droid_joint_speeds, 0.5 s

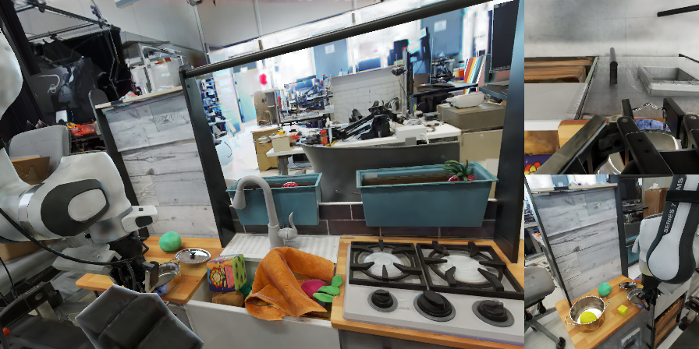R joints 17 50 -2 -123 6 173 6, 494 127 24, 0 0 -100, -7 100 0, 36. Camera 184 -382 411, 86 41 -30, 37 -91 -19

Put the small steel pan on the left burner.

[0.03, -0.06, 0.01, -0.16, 0.02, 0.11, 0.02, 1.00]
